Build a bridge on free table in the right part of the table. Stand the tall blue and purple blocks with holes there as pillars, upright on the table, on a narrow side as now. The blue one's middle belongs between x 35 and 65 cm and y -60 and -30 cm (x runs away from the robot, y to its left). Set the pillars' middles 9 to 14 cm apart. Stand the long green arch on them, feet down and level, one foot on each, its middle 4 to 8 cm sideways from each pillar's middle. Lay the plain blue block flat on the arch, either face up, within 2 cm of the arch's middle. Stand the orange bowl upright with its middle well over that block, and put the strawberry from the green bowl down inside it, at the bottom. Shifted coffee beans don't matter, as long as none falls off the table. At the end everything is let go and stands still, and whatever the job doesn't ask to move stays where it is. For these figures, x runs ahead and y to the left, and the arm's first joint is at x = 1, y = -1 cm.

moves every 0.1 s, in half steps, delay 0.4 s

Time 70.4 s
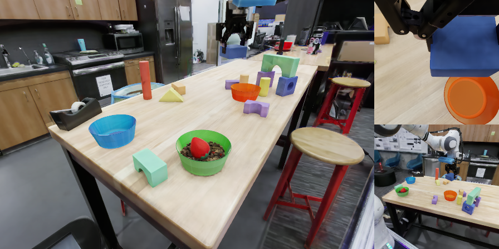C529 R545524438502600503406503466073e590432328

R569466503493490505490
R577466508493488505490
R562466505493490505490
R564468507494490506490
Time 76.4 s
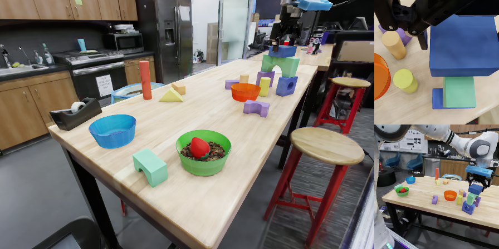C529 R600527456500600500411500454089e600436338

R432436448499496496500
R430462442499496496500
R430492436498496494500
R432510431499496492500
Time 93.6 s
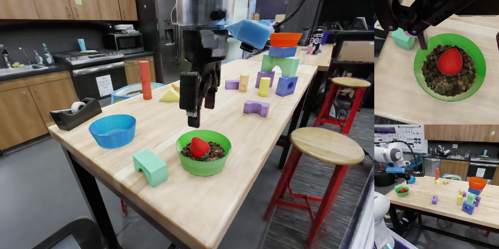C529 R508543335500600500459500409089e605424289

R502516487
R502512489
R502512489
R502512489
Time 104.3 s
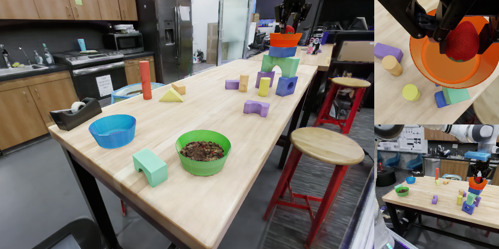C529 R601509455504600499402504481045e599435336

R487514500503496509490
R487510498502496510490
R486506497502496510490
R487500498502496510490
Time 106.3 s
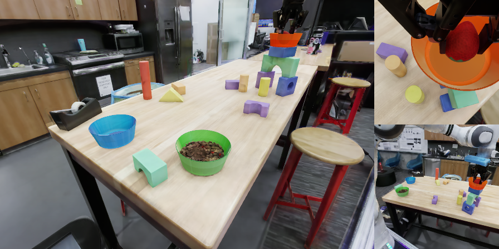C529 R600513456499600500402499478045e599435336

R501504502
R501508502
R501508502499500498515
R501508502499500498515
R499506503499500498515
R501504504500500500508
R501504504
R501504504
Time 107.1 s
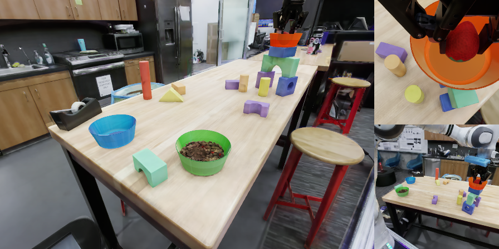C529 R600514456499600500402499479048e599435336

R501504504
R501502504
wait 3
R501486504
R501468504
R501434502
R502406499
R501388485497500499525
R502380471497500499525
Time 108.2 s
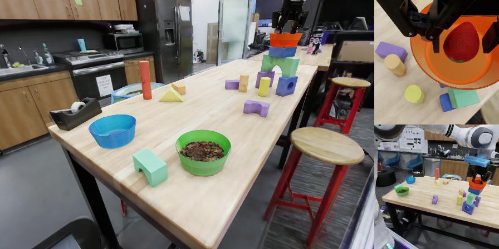C529 R600514456499600500402500478060e599435336

R504398463497502499526
R507416455497502497517
R508448463495502498508
R509470471494502496500
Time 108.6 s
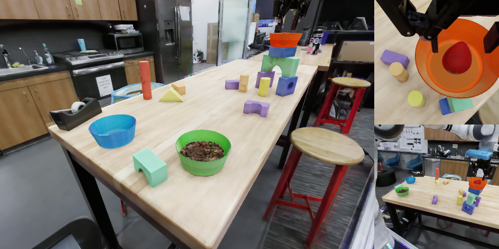C529 R599503457499600501402499478068e599435336

R510486480496502495500
R510492486496502495500
R510492486496502495500
R510492486496502495500
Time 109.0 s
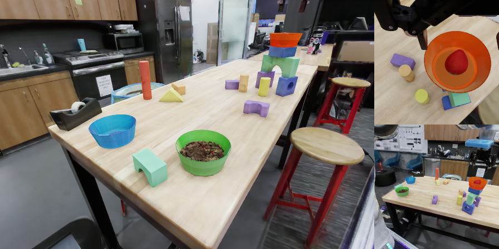C529 R599492453498600502403498478089e600433333

R509492488496502495500
R505490492
R502492495
R499494496
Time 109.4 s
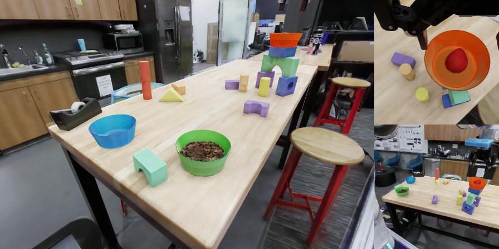C529 R599492453498600501403498477089e600433332

hold
hold
hold
hold
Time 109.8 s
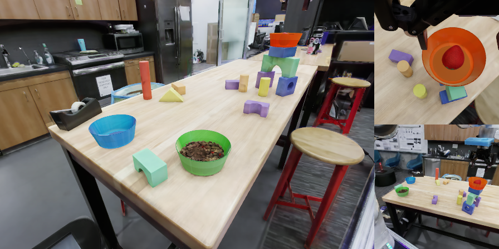C529 R600491451500600500402500478089e601433332

hold
hold
hold
hold
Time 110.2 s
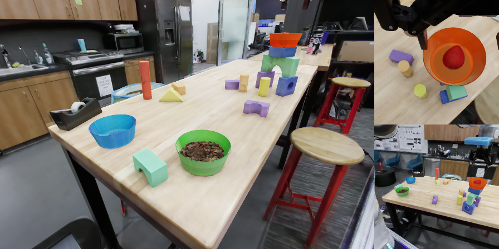C529 R600491451500600500402500478089e601433332

hold
hold
hold
hold
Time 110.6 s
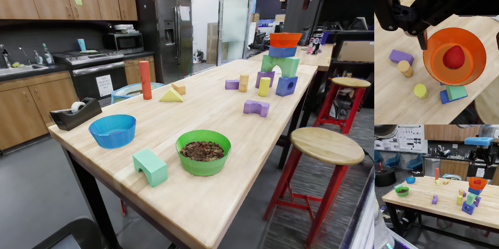C529 R600491451500600500402500478089e601433332

hold
hold
hold
hold
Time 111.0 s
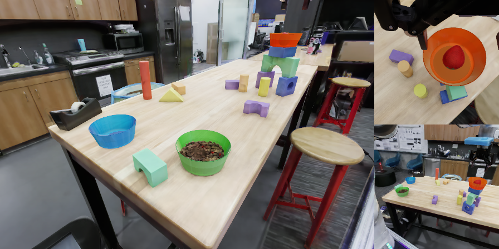C529 R600491451500600500402500478089e601433332

hold
hold
hold
hold
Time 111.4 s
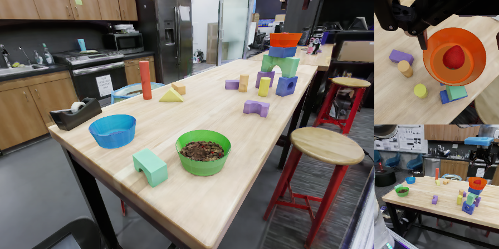C529 R600491451500600500402500478089e601433332

done
